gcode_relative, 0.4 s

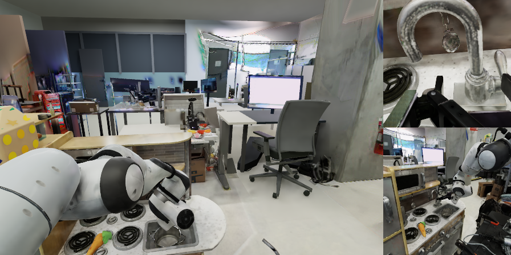R 823 -195 99, 87 22 -43, 17 -97 -16, 70. Camera -30 -242 744, 96 -8 -28, -9 -100 0

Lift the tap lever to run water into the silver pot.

G91 G1 X28.2 Y-1.4 Z-8.8 A0.0 B0.0 C0.0 S69.7
